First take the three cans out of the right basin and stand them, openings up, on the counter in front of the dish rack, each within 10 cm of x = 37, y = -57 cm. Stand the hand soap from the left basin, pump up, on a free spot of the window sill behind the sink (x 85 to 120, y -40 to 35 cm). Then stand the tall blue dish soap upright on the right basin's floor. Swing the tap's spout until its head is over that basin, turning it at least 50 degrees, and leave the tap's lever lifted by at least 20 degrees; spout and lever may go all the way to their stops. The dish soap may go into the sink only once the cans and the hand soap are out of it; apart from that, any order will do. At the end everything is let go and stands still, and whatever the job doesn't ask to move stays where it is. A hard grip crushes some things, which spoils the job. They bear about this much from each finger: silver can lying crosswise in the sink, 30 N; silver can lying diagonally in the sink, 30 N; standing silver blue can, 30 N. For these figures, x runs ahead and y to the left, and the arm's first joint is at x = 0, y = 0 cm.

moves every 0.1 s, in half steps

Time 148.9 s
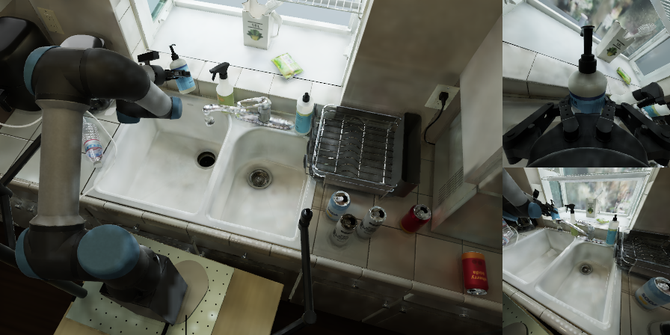C560 R432756507562554557578451462057

R497424629566536520490
R498454635566536524490
R498478635561536526490
R500498615552528518490
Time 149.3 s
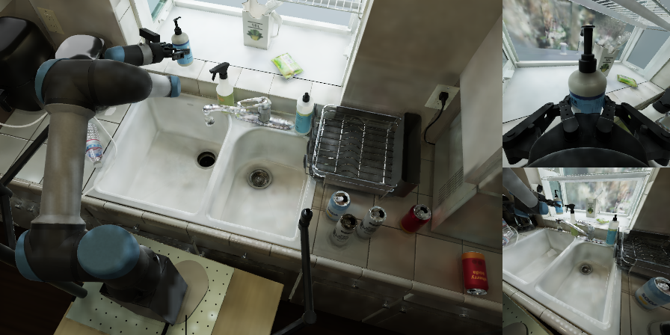C560 R432746532569539561571485431057

R499502593543524511490
R500524552528514503490
R498544530516508500490
R499558508
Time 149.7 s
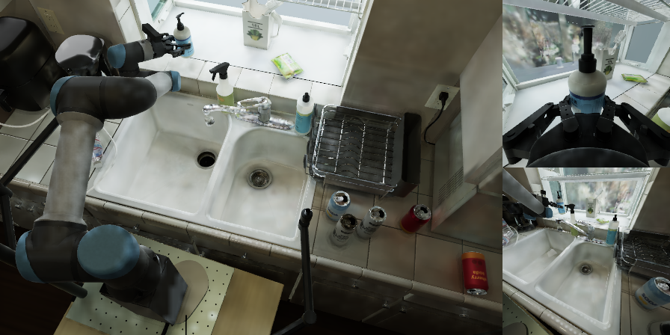C560 R432750542573530561564499424057

R500558504
R498548498
R498536498
R500520498
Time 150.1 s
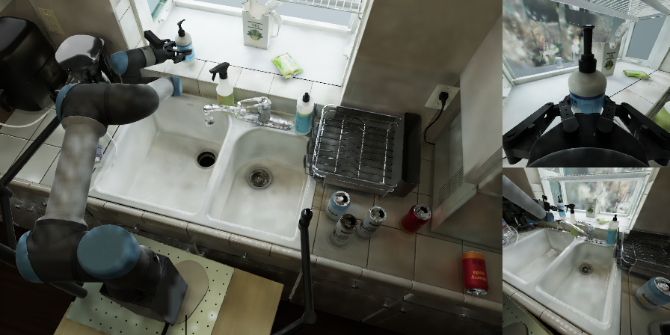C560 R432757542573530561564499424057

R500512500
R500506500
R500506500
R500508498
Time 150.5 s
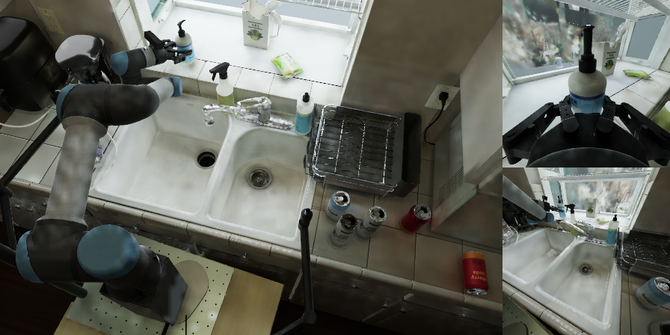C560 R432757542573530561564499424057

R500508498
R500504500
R500504500
hold
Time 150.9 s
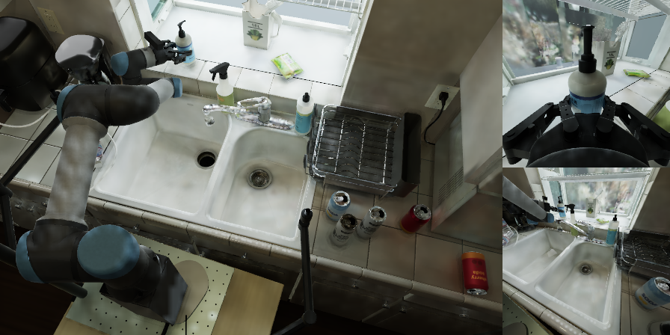C560 R432758542573530561564499424057

hold
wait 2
R496506498498500504490
R493512493495500505490
R493508495495500505490
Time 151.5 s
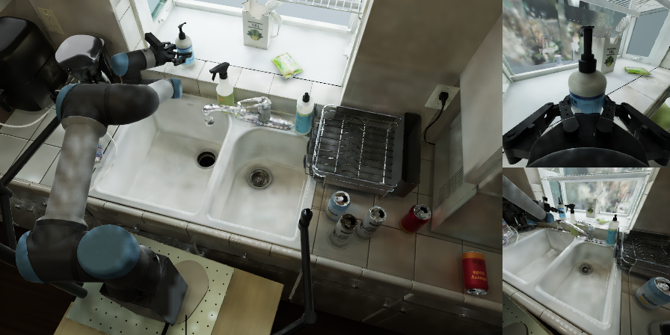C560 R431760542573533560564499423057

R496500500
R498492502
R498492502
R498492502
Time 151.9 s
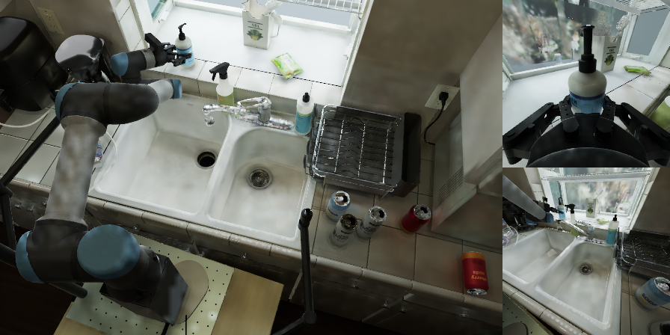C560 R431760541572534560564499423057

R498492502
R500494502
R500496502
hold
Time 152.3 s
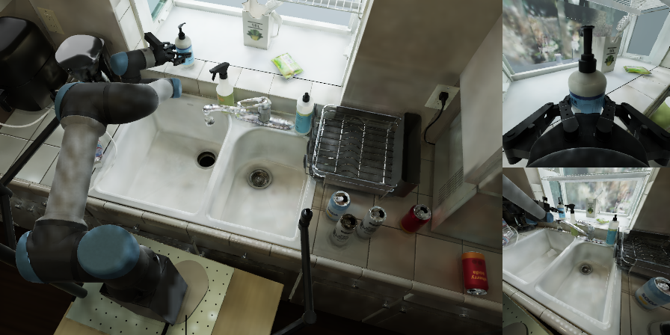C560 R431760542572534560564499424057

hold
hold
R500498500500500500528
R498498500500500500528
R487488488500500500528
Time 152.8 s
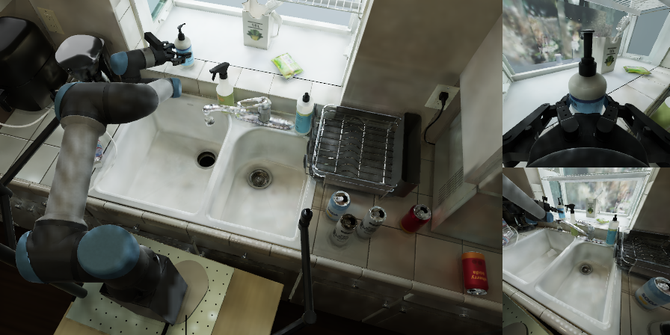C560 R431759541572534560564499424072

R474478479500500500519
R455460458500500500506
R444450449
R460436433500496500500
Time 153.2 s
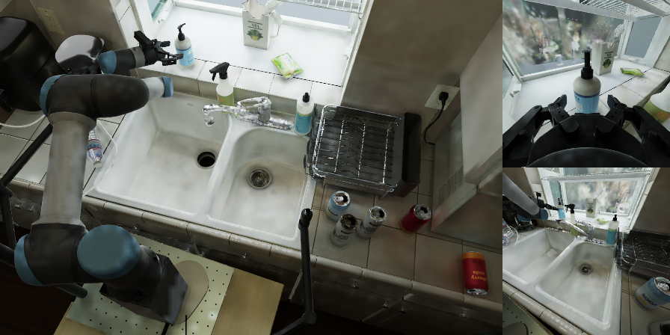C560 R423752534572534561565499424085

R485432426498494502500
R533428413496490502500
R563426411494490501500
R596430409494492499500
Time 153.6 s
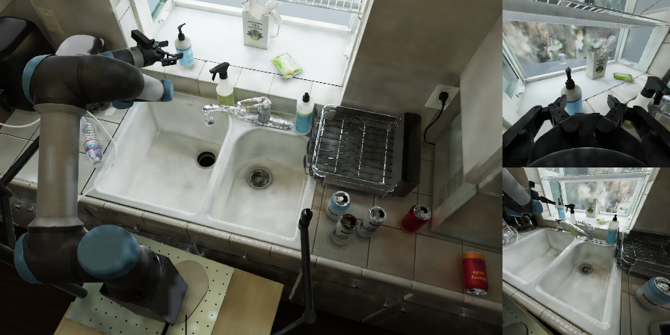C560 R429738519568536564569498428085

R603436412494492499500
R613446415494492499500
R615452417492492501500
R621466418492494503500
